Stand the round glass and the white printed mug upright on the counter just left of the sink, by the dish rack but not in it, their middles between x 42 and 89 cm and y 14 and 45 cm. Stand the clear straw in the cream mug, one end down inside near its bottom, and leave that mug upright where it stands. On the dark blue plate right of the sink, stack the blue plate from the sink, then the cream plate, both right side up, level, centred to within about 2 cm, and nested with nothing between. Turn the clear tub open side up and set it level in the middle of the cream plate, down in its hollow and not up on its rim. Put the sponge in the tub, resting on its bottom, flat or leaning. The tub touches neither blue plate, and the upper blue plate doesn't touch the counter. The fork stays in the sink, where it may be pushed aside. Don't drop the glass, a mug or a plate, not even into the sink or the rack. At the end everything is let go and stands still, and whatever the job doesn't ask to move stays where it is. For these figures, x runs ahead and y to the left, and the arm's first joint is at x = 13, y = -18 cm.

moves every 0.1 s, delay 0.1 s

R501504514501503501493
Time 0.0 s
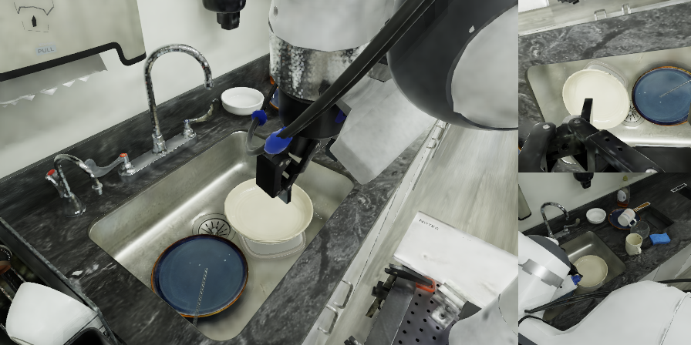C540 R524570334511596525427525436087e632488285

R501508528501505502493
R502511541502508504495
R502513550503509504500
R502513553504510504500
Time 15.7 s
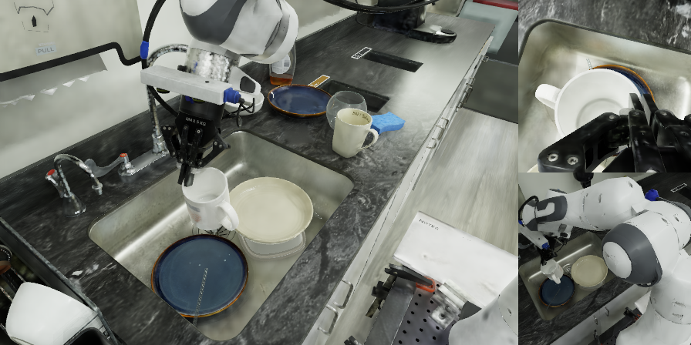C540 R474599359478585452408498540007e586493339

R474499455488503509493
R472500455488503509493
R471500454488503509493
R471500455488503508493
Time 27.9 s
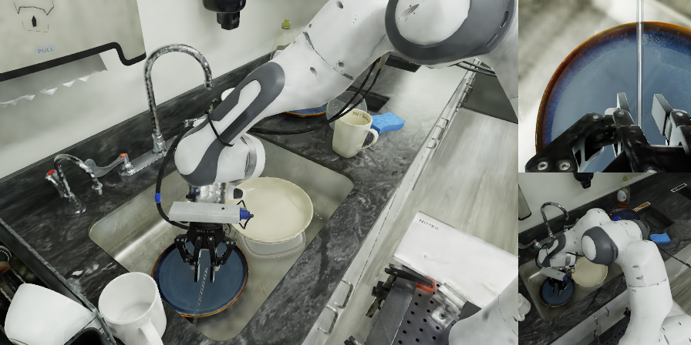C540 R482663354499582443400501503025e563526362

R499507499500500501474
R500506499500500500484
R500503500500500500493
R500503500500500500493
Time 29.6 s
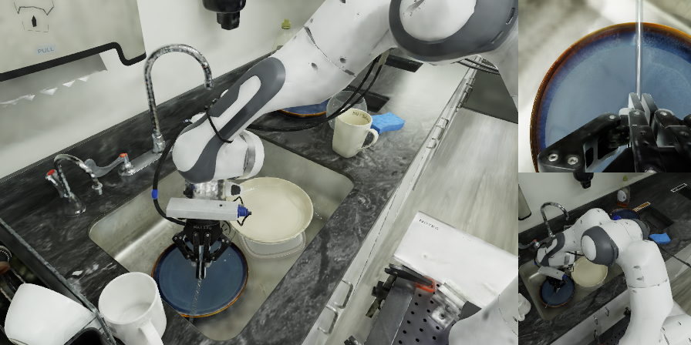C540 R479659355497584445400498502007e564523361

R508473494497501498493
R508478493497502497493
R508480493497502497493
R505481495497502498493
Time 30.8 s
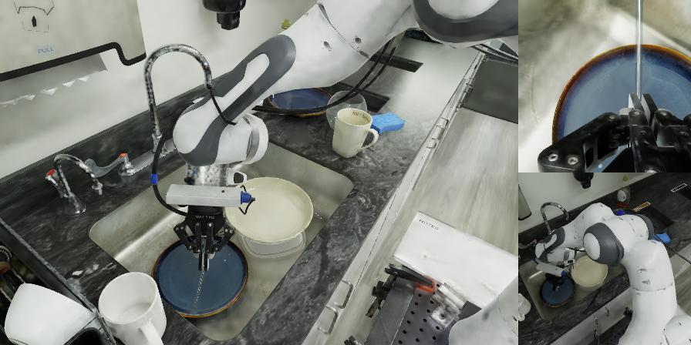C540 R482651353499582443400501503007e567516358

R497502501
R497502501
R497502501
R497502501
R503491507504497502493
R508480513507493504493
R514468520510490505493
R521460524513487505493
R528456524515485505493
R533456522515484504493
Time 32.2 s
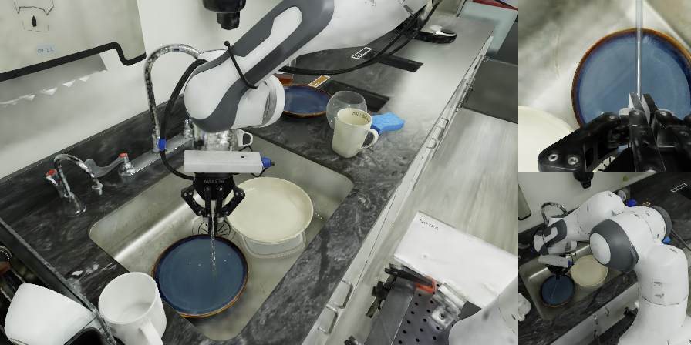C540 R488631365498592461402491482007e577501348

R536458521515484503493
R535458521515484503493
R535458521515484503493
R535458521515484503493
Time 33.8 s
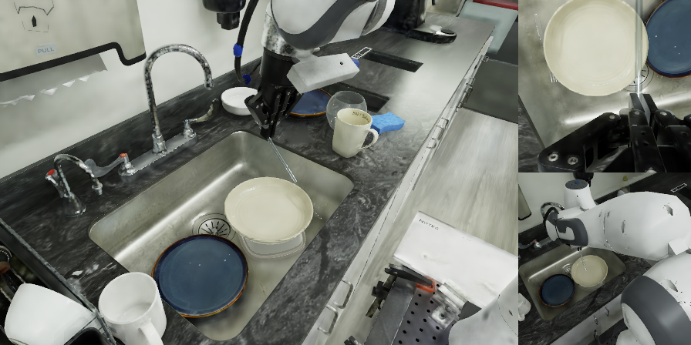C540 R515587393486599506427494432007e605483311

R534472529514485510493
R534474529513485510493
R534478530513485510493
R534481530513484510493
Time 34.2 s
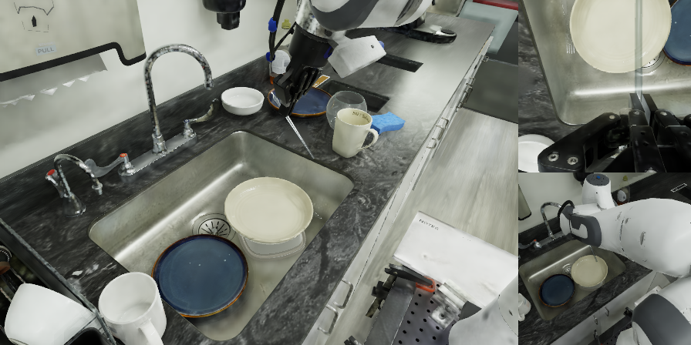C540 R524580402476596513437495422007e610482305

R533485530512484511493
R532489529511484511493
R531492529510485512493
R530494530510485512493
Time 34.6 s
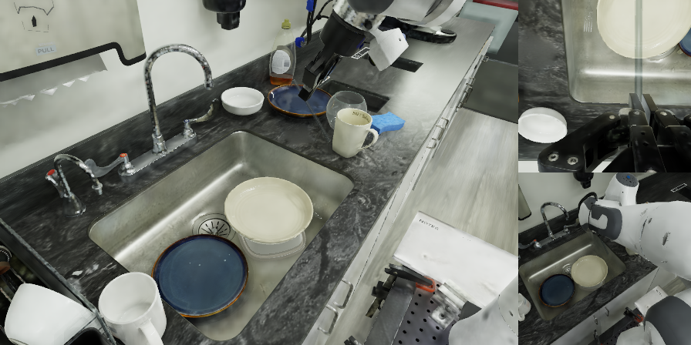C540 R534577412464592517449496414007e615482304

R530496531510485512493
R530497531510485511493
R529498533509485511493
R528499534509485511493
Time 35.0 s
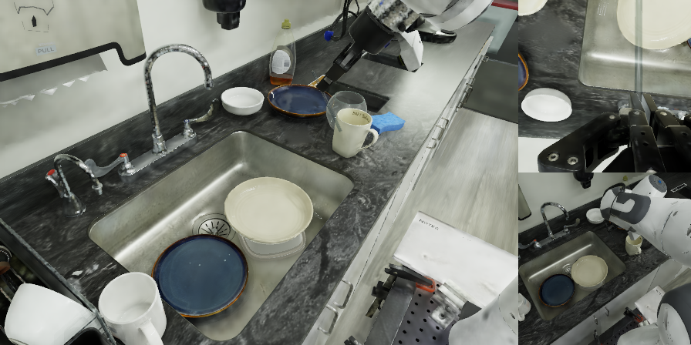C540 R544576421451585518461496408007e619482307

R527499536508485511493
R525497537507485511493
R515496529506488507493
R514496528505489506493
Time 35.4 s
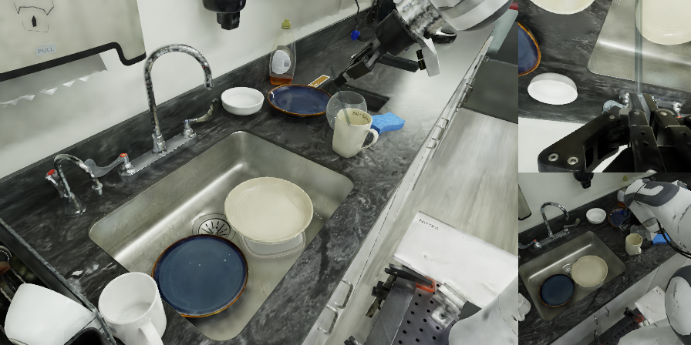C540 R554576430439578516471498404007e620483312

R511497526505489506493
R512497526505489506493
R510498522504492505493
R509498520503493504493
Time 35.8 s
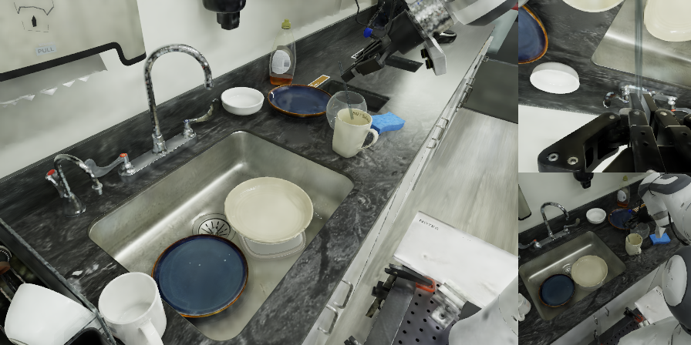C540 R558576435434574513479499402007e619483317

R507498518503493503493
R507498517503493503493
R507498516503494503493
R508498515503495503493
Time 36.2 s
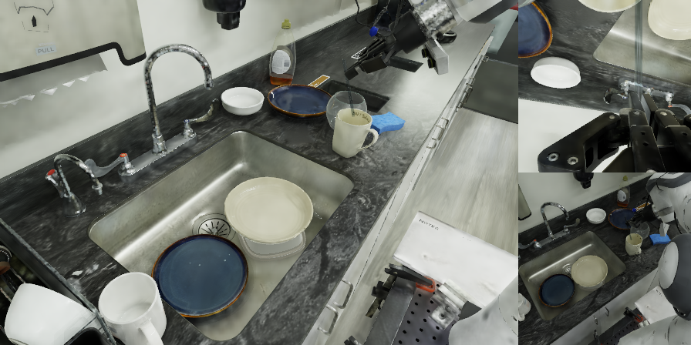C540 R560576438430571511483499401007e617483321

R508498514503495503493
R508498514503495502493
R509498513503495502493
R507499511503496502493
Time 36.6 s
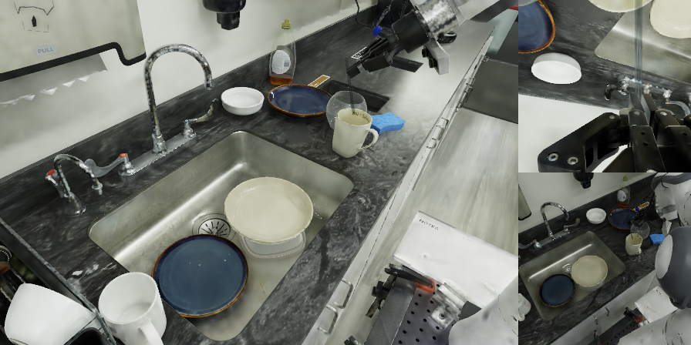C540 R562576440428569509486499401007e616483324

R506499509503497501493
R504499507502497500493
R503498506502497500493
R504498506502498500493
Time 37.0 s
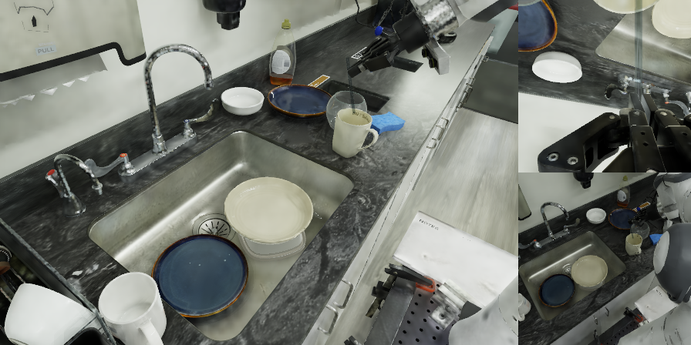C540 R562576441428569509487499401007e615484325

R504498506
R504499505
R503499503
R501500502
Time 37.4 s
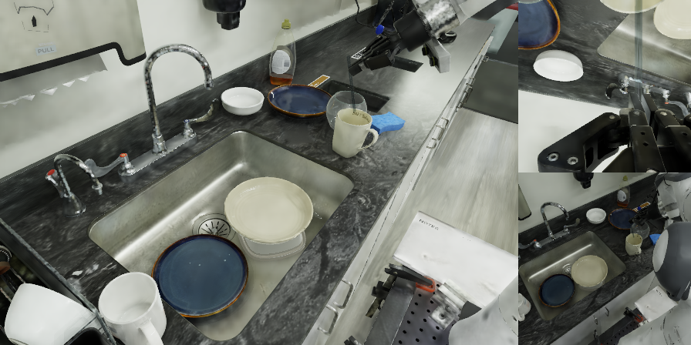C540 R563575442428569509489501401007e615484326

hold
hold
hold
hold
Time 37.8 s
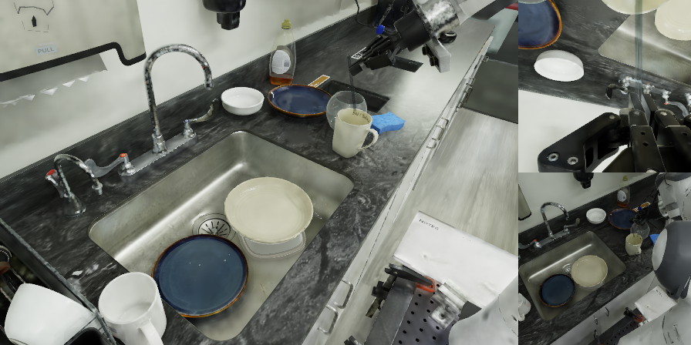C540 R563575443428569509489501401007e614484327

hold
R502513500
R504526501
R505536500
R506542499
R506541498
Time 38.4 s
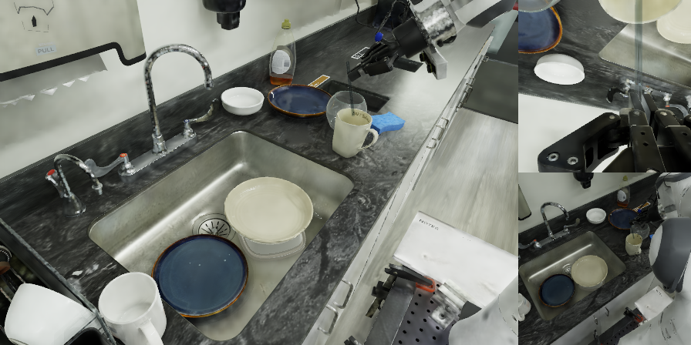C540 R564582443427568509489501401007e612485330

R506539497
R505537497
R505534497
R505526497
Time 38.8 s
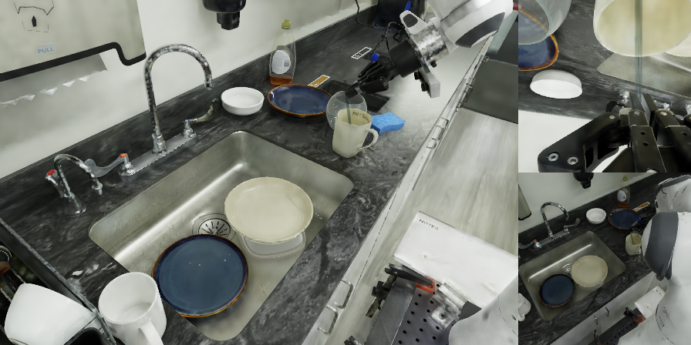C540 R564593443427568508490500401007e608487336

R505523498
R504519498
R504517497
R504516497
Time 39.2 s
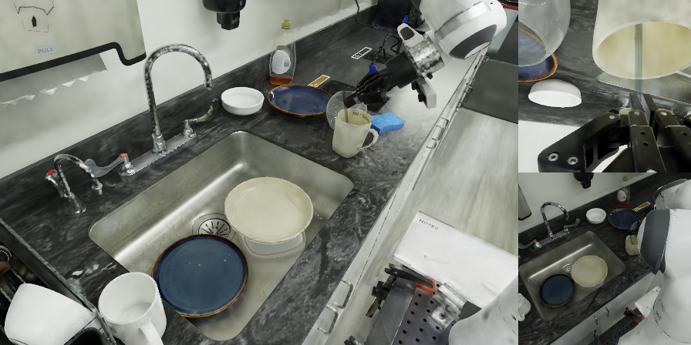C540 R565599443427568508490500401007e606488339

R504515497
R503513496
R503512496
R503511496
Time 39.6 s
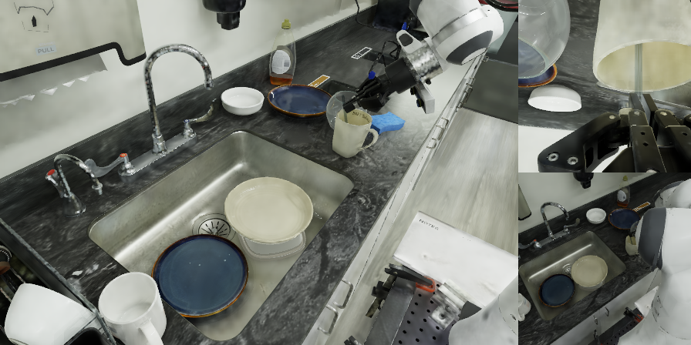C540 R565602444427568508490501401007e605489341

R503511496
R503509496
R502507496
R502505496501501499528
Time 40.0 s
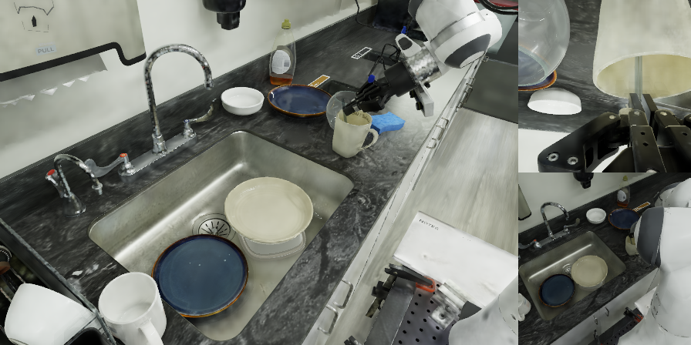C540 R566604444427568508490501401007e605489342

R501504496501501499528
R501503496501501499527
R501502497500501499518
R501500497500501499509
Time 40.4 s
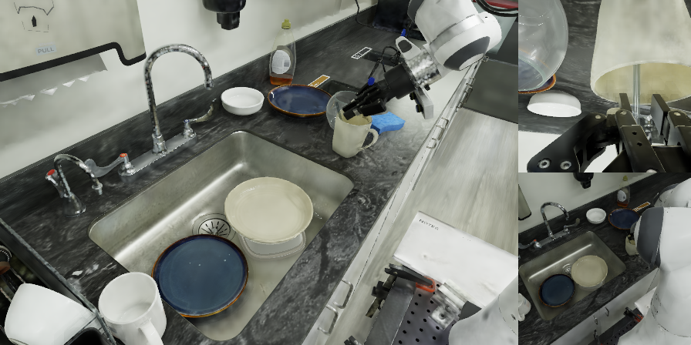C540 R566605443427568508490501401034e605489342

R500498498
R500496499
R500496499
R500497499
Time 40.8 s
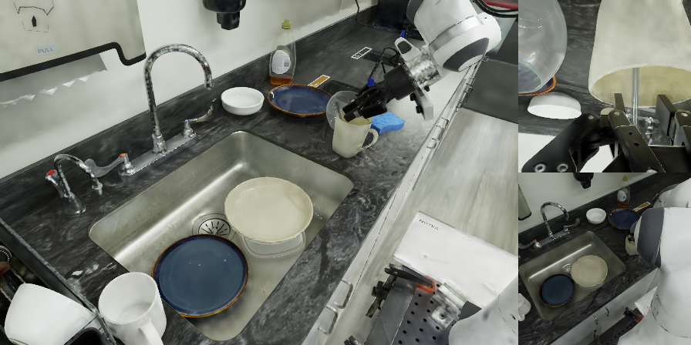C540 R566605443428569509489502401035e605489342

hold
hold
hold
hold
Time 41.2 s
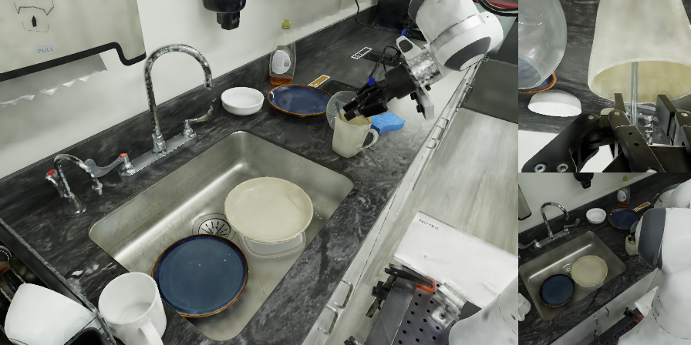C540 R566604442427568509489501401035e605489341

hold
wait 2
R509493499500500500505
R518484499500500499505
R524479504496503496500
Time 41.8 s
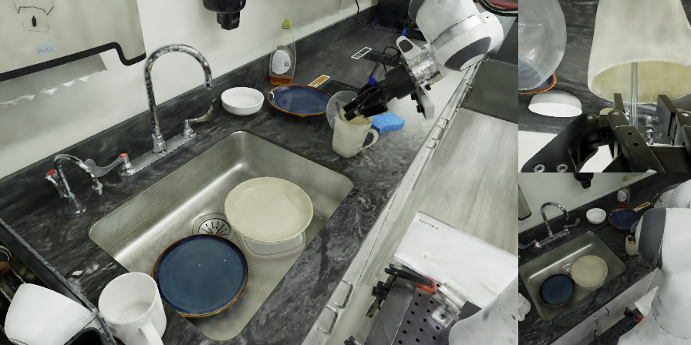C540 R567604443428569509488501401040e606488340

R526476508492507493500
R517481515488511489500
R508489522486513486500
R500498526484514485500
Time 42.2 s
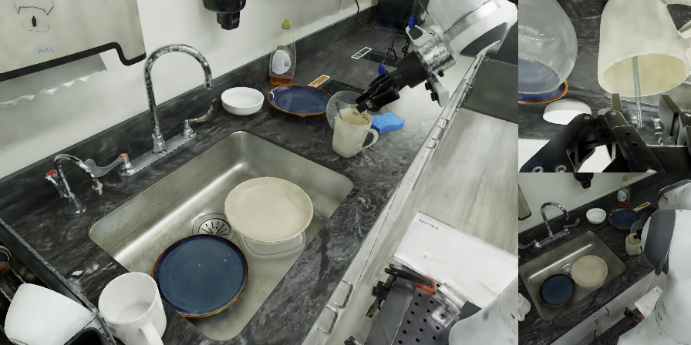C540 R574598445435575509478492403040e608487338

R495505528483514484500
R494510531481514484500
R495514533480514485500
R496515533479514486500
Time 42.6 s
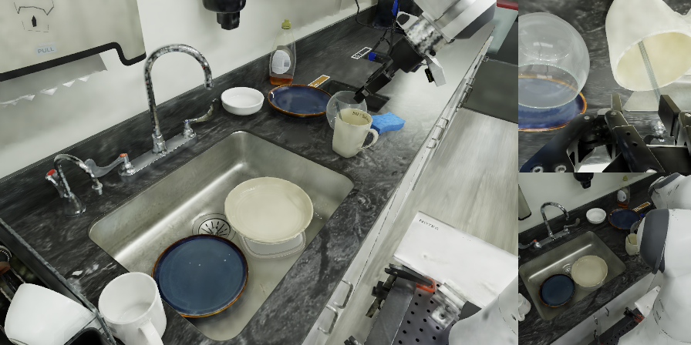C540 R573597451446584505461480410040e605489341

R496515532477514487500
R497514532476514488500
R498513532475513489500
R501511525482508491500
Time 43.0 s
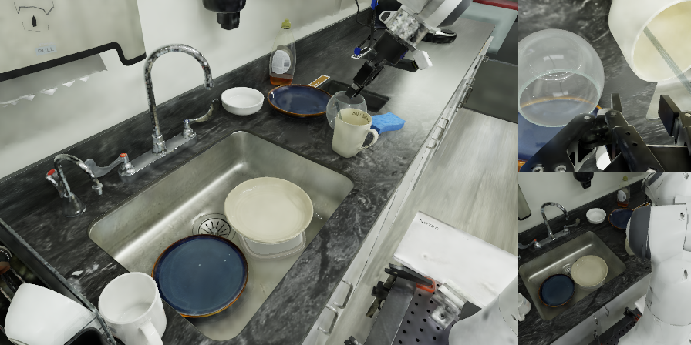C540 R570598459454589495444466424040e599495350

R503511524483507492500
R503510520483507493500
R502508519483507494500
R503508515487504494500
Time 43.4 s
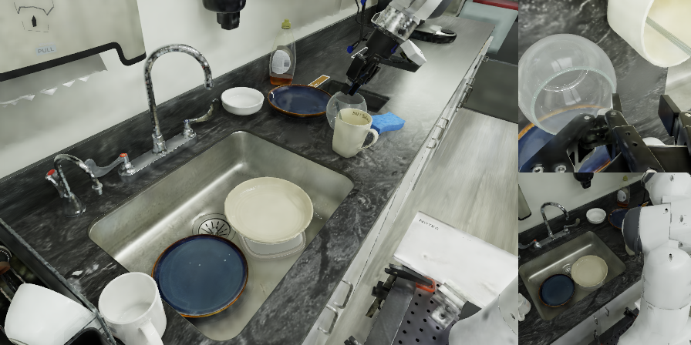C540 R570600464457589486436458436040e595502359

R501508514488503495500
R499508511489503495500
R498507511488503496500
R498506512488504496500
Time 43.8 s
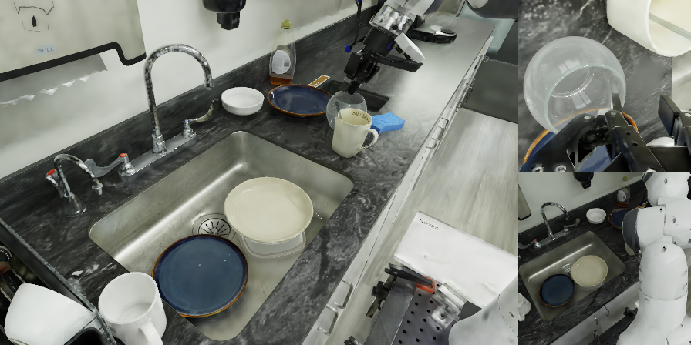C540 R571601467458589481431455444040e594507365

R498507512488504497500
R497507510490502498500
R496507507493500498500
R495506504495499499500
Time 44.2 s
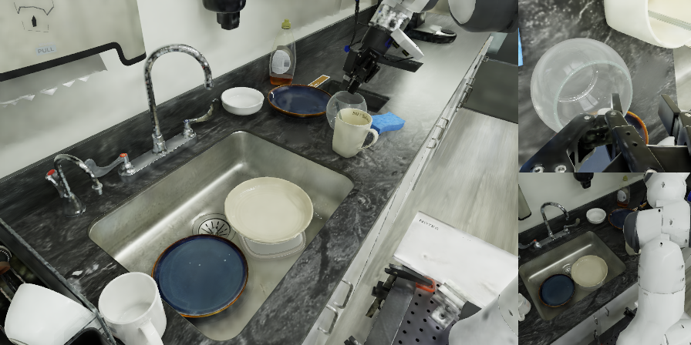C540 R572601470459588476427453450040e594511369

R494504502496498500500
R494503500496498500500
R494503500496498500500
R495503501
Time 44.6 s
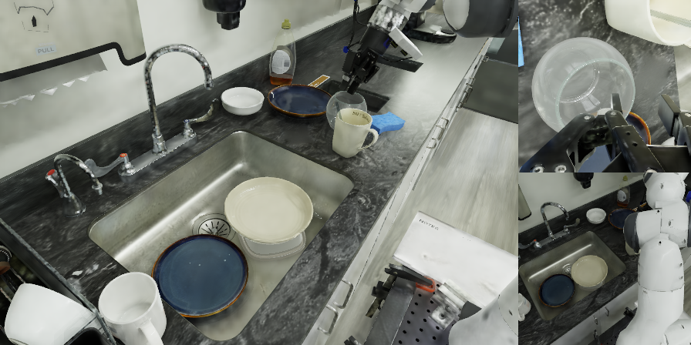C540 R571602470460588474427452451040e594514371

R496502502
R497501502
R499499501
R500498500
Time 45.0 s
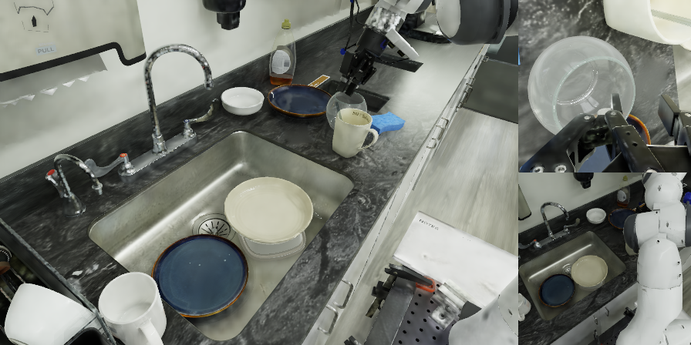C540 R570603470461587472427452451040e593516373

R500497499
R500498499
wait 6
R496510495
R492521493
R489529490
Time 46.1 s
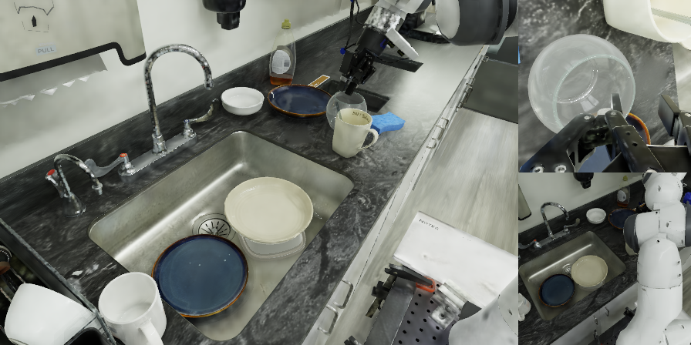C540 R570603470460587471428451452040e593516373

R486534490
R488529494
R492523496503500500500
R495517499503500500500
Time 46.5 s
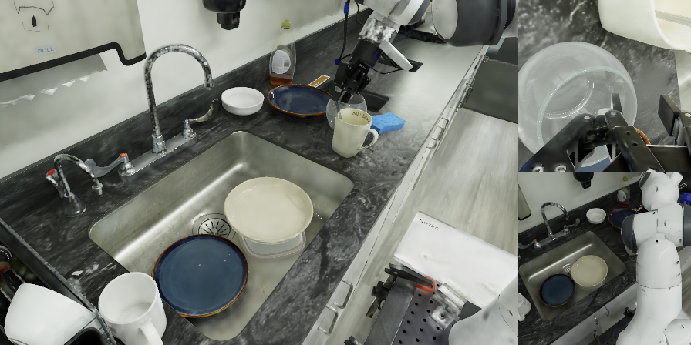C540 R566610467460587470427450453040e592516373

R497513500504499500500
R498510501504499500500
R498509501504499500500
R498508501503499500460
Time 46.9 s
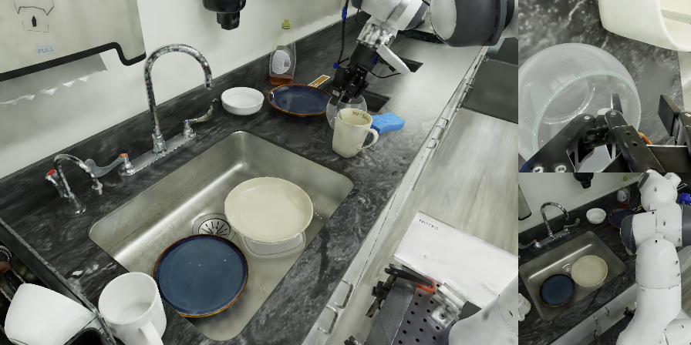C540 R566612467460587471427450453040e591517373

R498507501503498500460
R499506501503498500463
R499506501503498500473
R499506500503499500482
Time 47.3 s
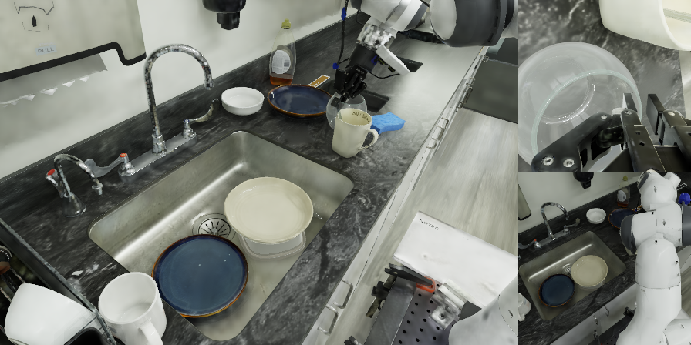C540 R566613467460587471427451452009e591516372

R499504500502499500491
R500503499501500500495
R501503499501500500495
R501503499500500500495
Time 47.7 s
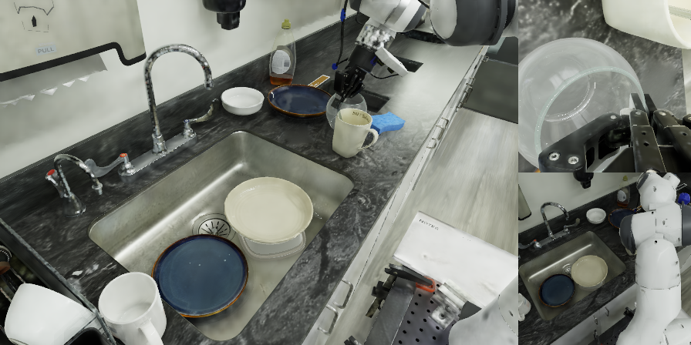C540 R565613467460587472428451451005e591516372

R501503499
R501503499
R501503499
R501503499
R501492499
R501480499
R501467499
R501453499
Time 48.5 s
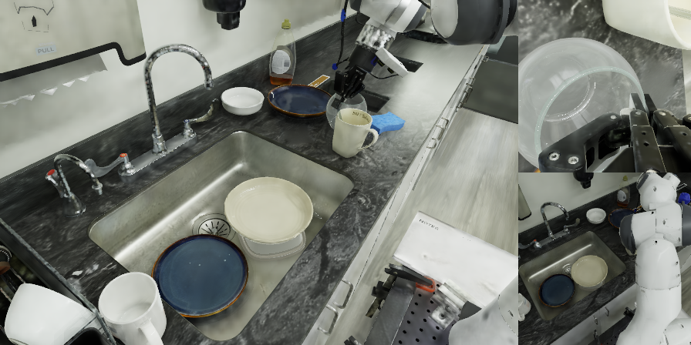C540 R565612467459587473428451451005e591515371

R501455499
R502463497
R504473497498500498495
R505482496497500497495
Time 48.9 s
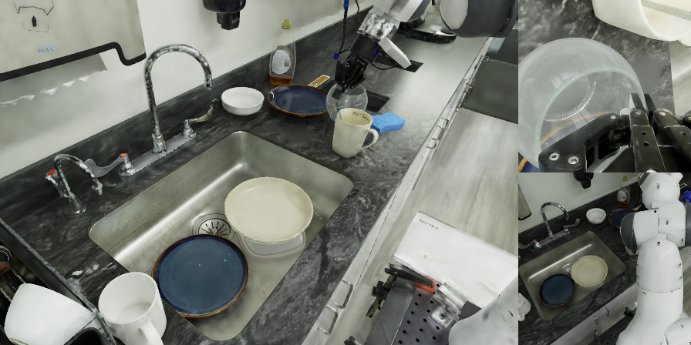C540 R564605468458587475429451450005e592513370

R505485496497500497495
R505485496497500497495
R503485498497500498495
R502487500
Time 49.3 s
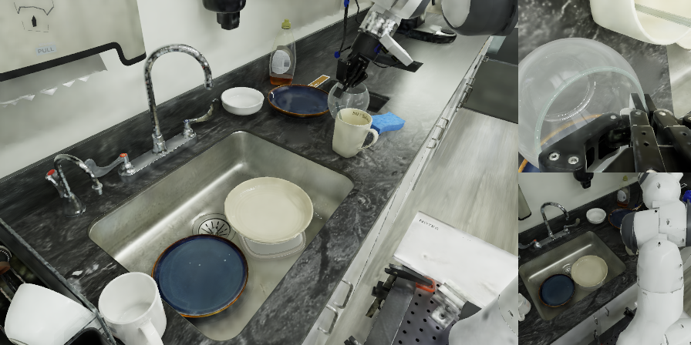C540 R565603467459587473428451451005e592512369

R502492502
R502498502
R501502502
R500504501
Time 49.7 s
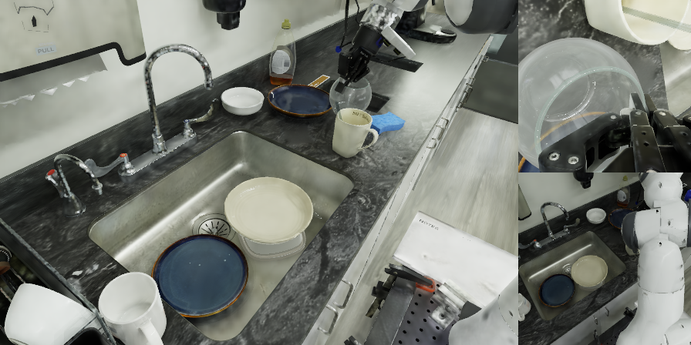C540 R566600467460587472427451451005e593512369

R499504501
R499504501
R499503501
R499503502
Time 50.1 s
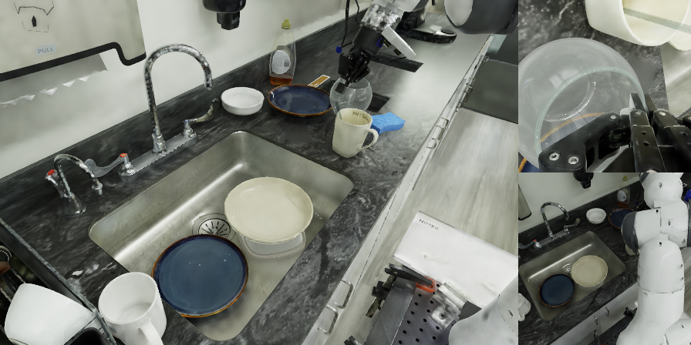C540 R566601467460587472427451452005e593512369

R499501502
R499500502
hold
hold
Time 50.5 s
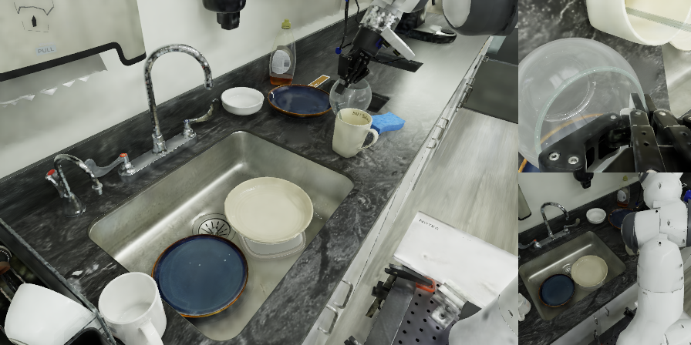C540 R565601467460587472427452451005e593512370

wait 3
R501487495
R503473491500498501495
R503461484
R504452479500497500495
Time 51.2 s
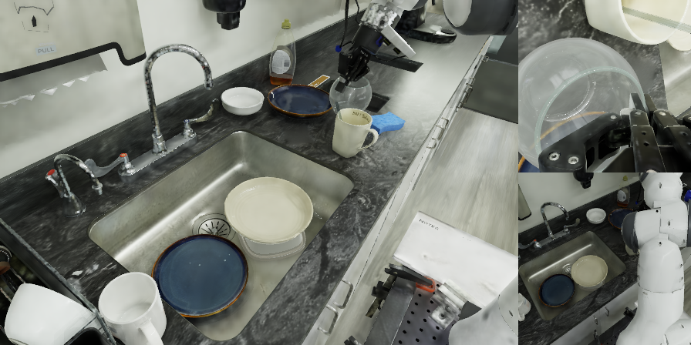C540 R566598466460587471428451450005e593511369

R503450473500497500495
R502452468500497500495
R498458462500497500495
R495464456499497500495
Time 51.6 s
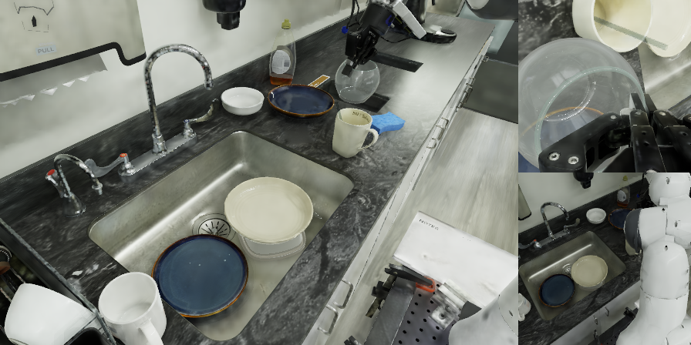C540 R567583462461588471430452447005e595505363

R491470450499497500495
R490474447499497501495
R488478443499497501495
R487481441499497501495
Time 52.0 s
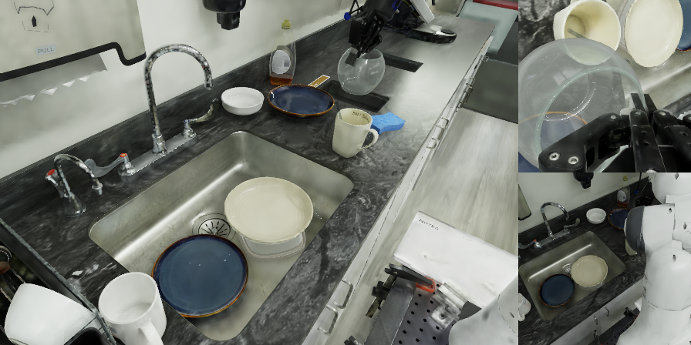C540 R564574451463588469433452444005e597498355

R486486439
R484490439500498501495
R484494441501498501495
R483498442502498502495
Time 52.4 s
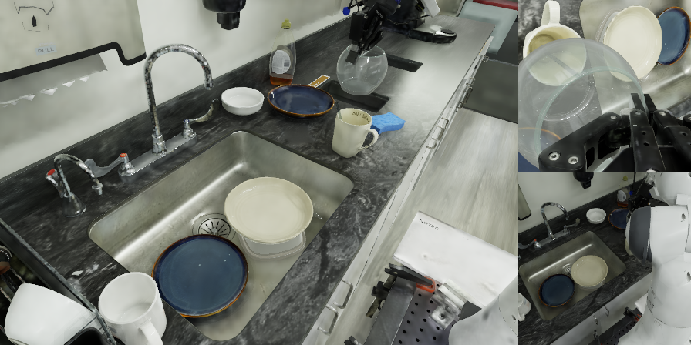C540 R560569437465587465435450443005e601491344

R483501442502498502495
R484502443
R484504443502498501495
R483504442
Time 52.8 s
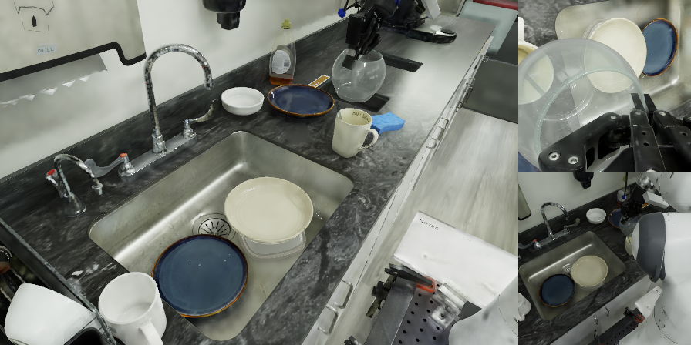C540 R555567424465587464437450441005e605486334

R483505443502498501495
R483506443
R484506443502498501495
R485507445
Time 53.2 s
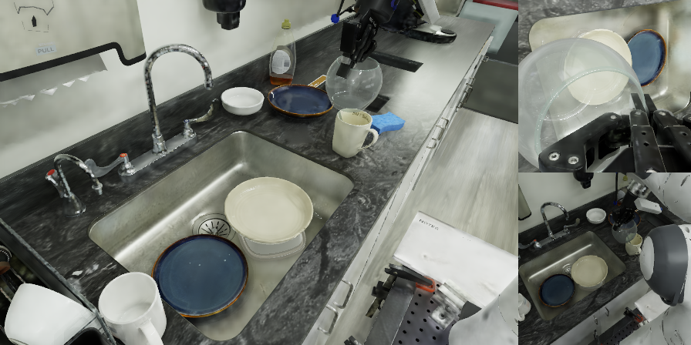C540 R549567410467586462439450439005e611484325

R485507445502498502495
R484507444502499502495
R485507445502499502495
R485507445502499501495
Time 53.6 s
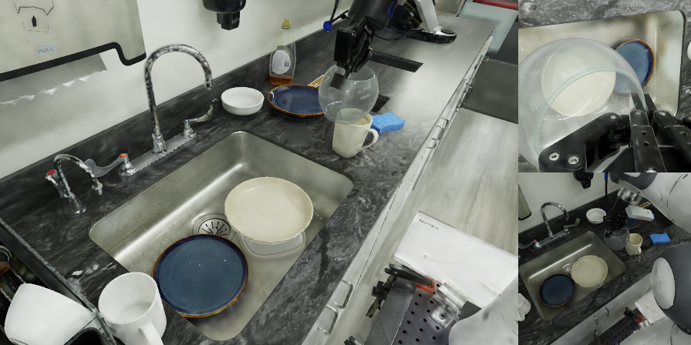C540 R543567396467586461441449437005e616483317

R485508445502498501495
R485508447502498501495
R485510447502499502495
R484511447502499502495
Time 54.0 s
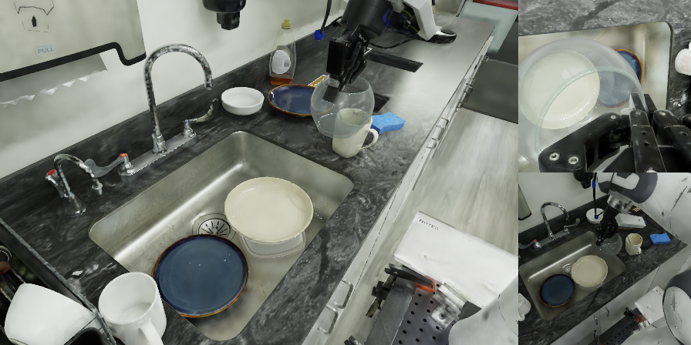C540 R538567383469586460443450435005e620483310

R484512447502499502495
R483512446502499503495
R481512446501499504495
R481512447500500504495
